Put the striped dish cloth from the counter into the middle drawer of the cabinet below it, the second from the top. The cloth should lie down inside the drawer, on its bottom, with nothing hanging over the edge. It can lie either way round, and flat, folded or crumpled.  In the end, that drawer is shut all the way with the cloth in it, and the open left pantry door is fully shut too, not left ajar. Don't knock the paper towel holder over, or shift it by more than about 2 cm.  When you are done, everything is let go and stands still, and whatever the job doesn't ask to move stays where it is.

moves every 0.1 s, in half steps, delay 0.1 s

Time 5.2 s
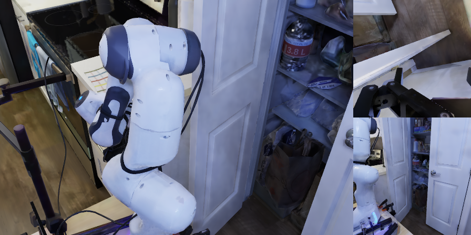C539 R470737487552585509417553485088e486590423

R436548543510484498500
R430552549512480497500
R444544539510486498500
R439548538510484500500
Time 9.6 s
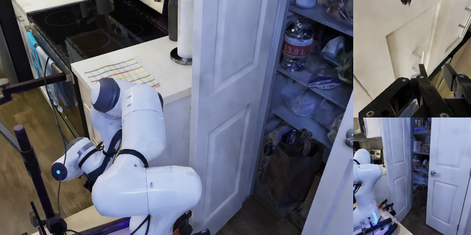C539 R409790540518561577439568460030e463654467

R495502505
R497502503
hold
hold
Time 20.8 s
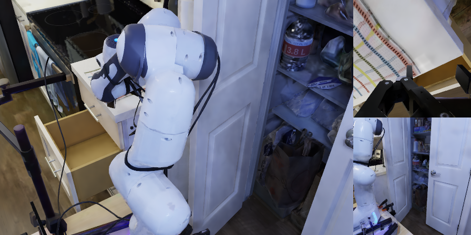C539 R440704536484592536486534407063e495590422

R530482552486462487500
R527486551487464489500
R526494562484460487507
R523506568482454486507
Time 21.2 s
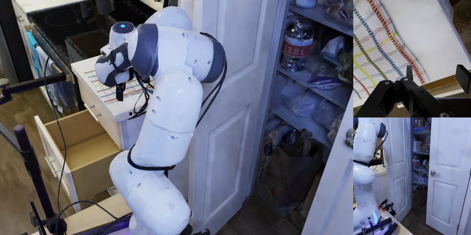C539 R446701543486595529498529404063e500594426

R525514574479448483508
R525516582477446481500
R527516582479448483505
R524516579482454484500
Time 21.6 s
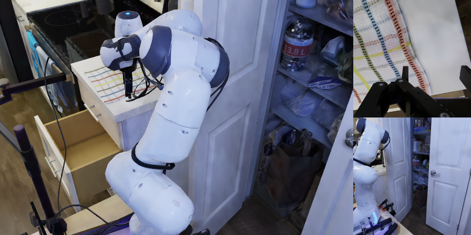C539 R450703551490598516520517404073e504602436

R522514571484460487500
R516508554489470490500
R516504548494474491500
R518500541496476491500
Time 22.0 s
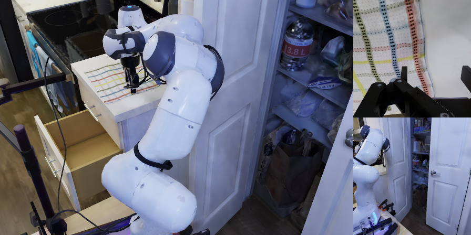C539 R453705558493600506535508407075e504611447

R520496538495478489500
R519496536495480489500
R517496535496480491500
R517496535496480491500
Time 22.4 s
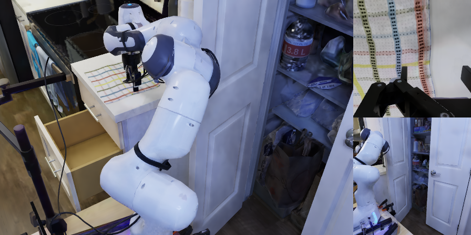C539 R454706561496600502542504409075e502616451

R519496534496482493500
R520496530498484492500
R517496525500486494500
R515494519500490494500
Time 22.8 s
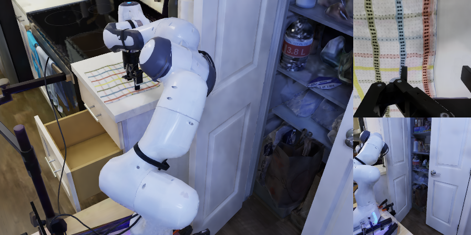C539 R455707564497600499546501411075e500619454

R514492515501490496500
R514490513501492496500
R514490513501492496500
R511492510501494496500
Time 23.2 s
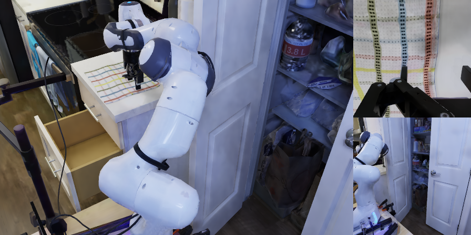C539 R456707565498600499548500412075e500620455

R504496507
hold
hold
hold
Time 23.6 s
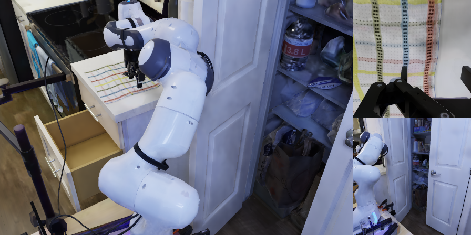C539 R457706566500600500550500414075e499621455

hold
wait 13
R499518496
R499534494
R499534494
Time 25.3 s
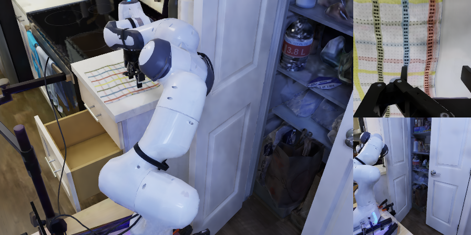C539 R457707566500600499550499414075e500621455

R497540497
R499538502
R497536505
R499532504
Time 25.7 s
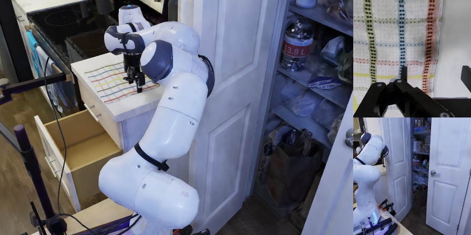C539 R456712565500600497551498414075e500623456

R499528504506504500500
R501526506506504499500
R501526506506504499500
R501526506
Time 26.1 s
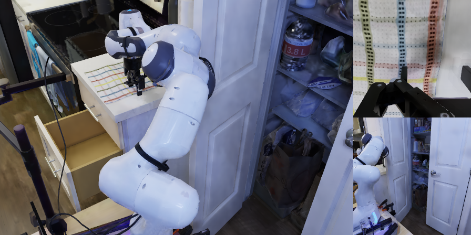C539 R456715564499600498551498414075e501624457

R502522508
R502516508
R502510508
R502510508504502499460
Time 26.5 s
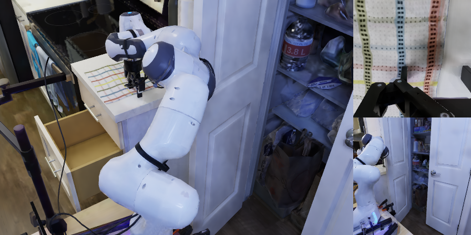C539 R456717564499600498551498414075e501625457

R502510508504502499460
R503510503504502499460
R507514496499502496460
R500500500500500500500
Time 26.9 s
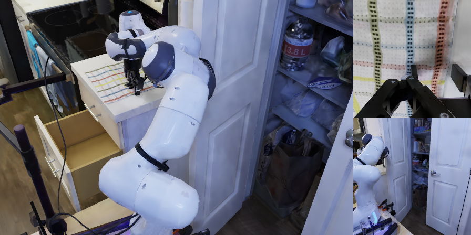C539 R455716567498600501551502414046e501625457

R500500500500500500510
R500502500500500500519
R500504500500500500525
R500502500500500500515
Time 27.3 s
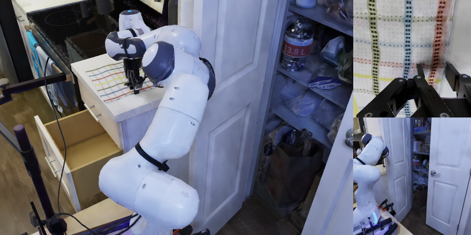C539 R455715567498600501551502414041e501625457

R500500500500500500505
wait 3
R500502502500502498500
R500512502497502497500
R499516502
R499520502
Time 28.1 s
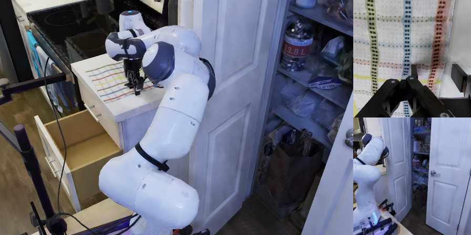C539 R455716567498600501551502414051e501625457

R499524502
R499526502
R499530502497502497460
R499532502497502497460
